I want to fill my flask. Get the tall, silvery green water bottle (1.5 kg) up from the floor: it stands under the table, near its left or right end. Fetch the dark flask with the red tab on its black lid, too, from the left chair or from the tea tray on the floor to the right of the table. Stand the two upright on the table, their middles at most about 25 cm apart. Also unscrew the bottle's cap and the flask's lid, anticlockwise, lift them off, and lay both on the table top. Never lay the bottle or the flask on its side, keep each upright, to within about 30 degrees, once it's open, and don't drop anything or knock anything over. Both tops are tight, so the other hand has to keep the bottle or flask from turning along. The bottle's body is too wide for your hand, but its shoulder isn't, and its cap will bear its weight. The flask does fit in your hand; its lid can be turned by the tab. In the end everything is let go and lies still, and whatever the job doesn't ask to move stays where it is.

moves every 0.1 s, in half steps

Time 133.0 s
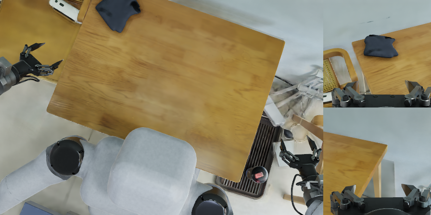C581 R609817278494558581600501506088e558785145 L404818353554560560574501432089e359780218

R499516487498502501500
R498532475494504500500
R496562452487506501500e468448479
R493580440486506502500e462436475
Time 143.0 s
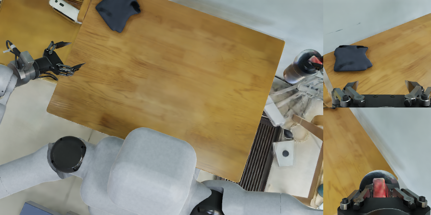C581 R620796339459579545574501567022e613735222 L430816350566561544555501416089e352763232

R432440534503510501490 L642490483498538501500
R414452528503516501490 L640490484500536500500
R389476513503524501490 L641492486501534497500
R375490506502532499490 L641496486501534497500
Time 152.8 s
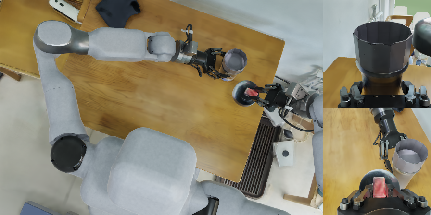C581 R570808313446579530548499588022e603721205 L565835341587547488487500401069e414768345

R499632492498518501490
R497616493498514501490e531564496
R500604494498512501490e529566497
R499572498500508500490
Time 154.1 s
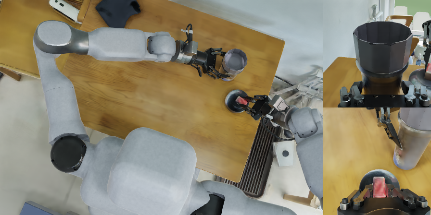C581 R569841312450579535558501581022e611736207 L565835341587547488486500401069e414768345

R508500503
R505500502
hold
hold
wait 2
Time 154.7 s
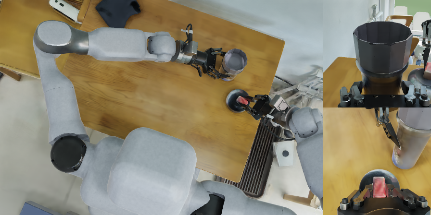C581 R570841312450579536559500581023e611736207 L565835341587547488486500401069e414768345

R500500500500502500531 L500500500500500500520
R500500500500500500531 L500500500500500500520
R497500497500500500526 L500500500500500500518
R497502497500500500508 L498502496500500500506
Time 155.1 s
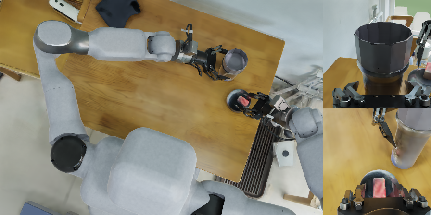C581 R570841312451579536559500581051e611736206 L565835341587547488487501401087e414768345

hold
L498502496
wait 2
R510484492 L479492502
R520466485 L461480505
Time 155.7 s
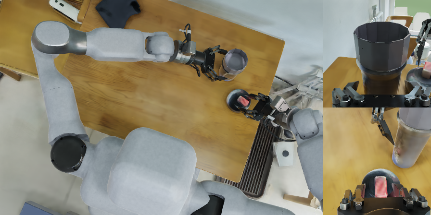C581 R571840311450579536559500581052e610735204 L562834341587547489487500401088e410768344

R520428490507500508536 L437466510
R517400495513502516536 L424456509
R516380502518504523525 L408464512500496500500
R512368504521504526507 L399472511500494500500
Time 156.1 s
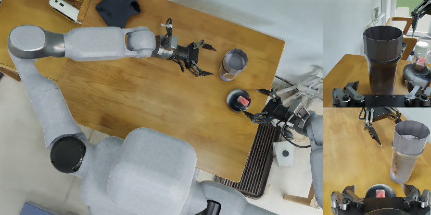C581 R572818309440567543559501581087e605730196 L546827344588547490489500401088e394763337

R502376510521504526500 L383484509500490500500
R494384517521504524500 L371488512500486500500
R474404532521500524500 L365492508500486500500
R462418544518498523500 L367492509500486500500
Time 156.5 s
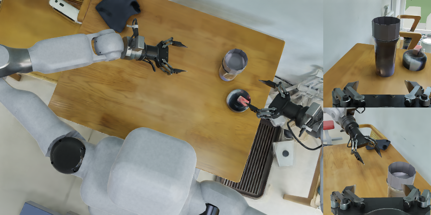C581 R568796314429548553560501580087e604732192 L519826347588547499498501400088e371762320

R439436562516496524500 L368492511500484500500
R429452574516494519500 L369492512500484500500
R426472567513492516500 L368492511499484498500
R445480551509496511500 L423494508499490498500
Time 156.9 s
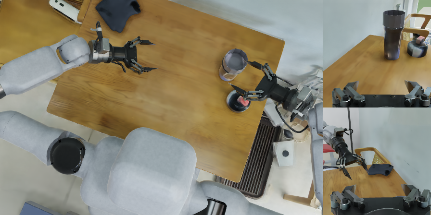C581 R554788328422533554557500582087e612747199 L493825350588547508509500400088e354763295

R437482562510496515500e509444581 L422494510500490500500
R420484574510492515500 L393492509500490500500
R417496573506492515500 L364492521500482500500
R444498553505496511500 L365490523502482499500
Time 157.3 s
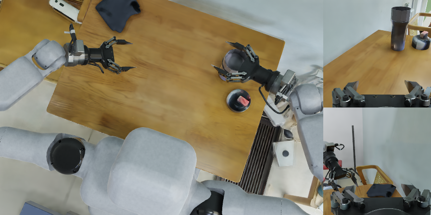C581 R541784341418520553554500584087e613736217 L475824350587548514516500401088e348765277

R465500536502496506500 L365490523502482499500
R486500519 L362494522500482500500
R497500508e502506506 L361496520501482502500
L365502514501484502500
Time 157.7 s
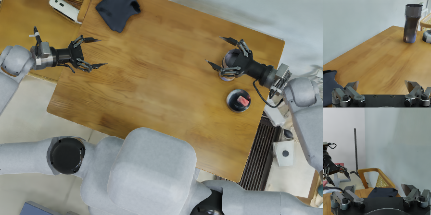C581 R536784345416518551552500585087e612734224 L444823354585547525528500404088e347767254

R502498504 L369508506499486503500
L370520495498486505500
L374524487499488507500
L379534474497490510500
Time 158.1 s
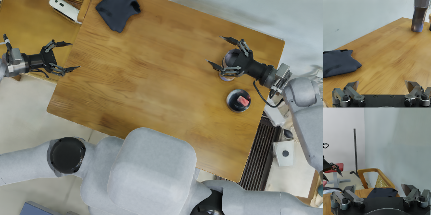C581 R536784345416518552552500585087e613734224 L419827351581551530535501406088e349766241

L382540466496490510500e512504450
L388550453494492511500e513502452
L392556447494494511500
L395562439493496514500
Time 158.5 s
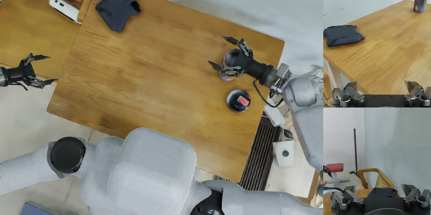C581 R536784345416518552552500585087e613735224 L398837341575559531538501408088e351765232

L396566435493496514500
L397566434493496514500
L399566433493496514500
L412568432495494513500
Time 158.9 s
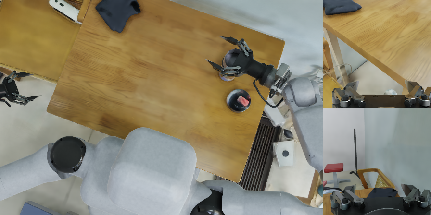C581 R536784345416518552552500585087e613735224 L378851327568567530540501408088e353764226

L425572431494492511500
L447574433495488509500
L465576436496484506500
L493580434499482503500
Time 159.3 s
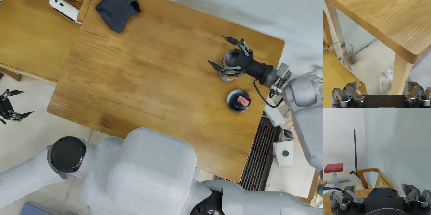C581 R536784345416518552552500585087e613735224 L368866314560572534548502412088e357765219

L509582438500480500500
L540586438501476497500
L558588440503474497500
L576590439503472492500
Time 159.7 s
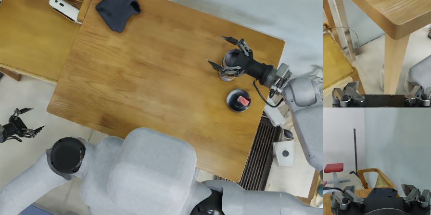C581 R536784345416518552552500585087e613735224 L374884301553572545563503422088e365770206

L583590444505470491500
L590590444505470491500
L590590444506468493500
L588590445506468493500
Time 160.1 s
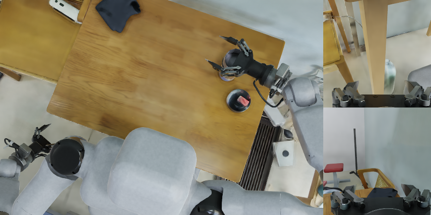C581 R536784345416518552552500585087e613735224 L390903289543568559579503438088e380781193

L588590445505468491500
L582594443505468491500
L582596441506468493500e558550483
L574590444504470494500e539544495
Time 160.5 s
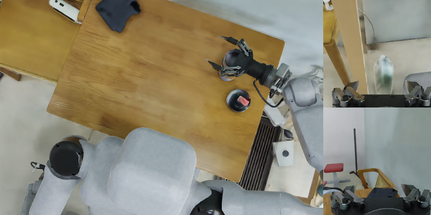C581 R536784345416518552552500585087e613735224 L406921279531563571591503458088e396792186

L574586442501476493500
L552564459500482496500
L534544473498486496500e504526509
L511520491501494497500e481510512
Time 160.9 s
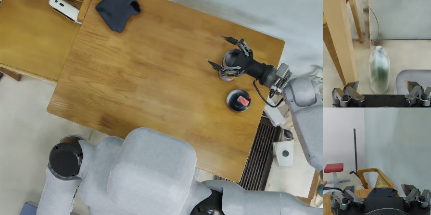C581 R536784345416518552552500585087e613735224 L415931271524561575595501470088e402799186

L510510494
hold
hold
hold
L506508519500498500500
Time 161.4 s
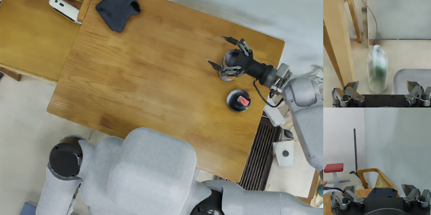C581 R536784345416518552552500585087e613735224 L416933271524562575595500469088e401800187

L513516538500496500500
L529526570503492501500e486544529
L540534594504490500500e483560544
L554540612505490496500
